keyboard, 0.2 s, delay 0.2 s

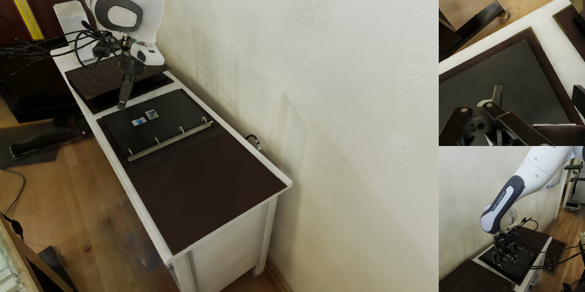R -322 515 746, -41 89 -19, -14 14 98, 80. Camera 570, -2 69 72, 100 3 0

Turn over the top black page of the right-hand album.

> d1 f6 s1 x1
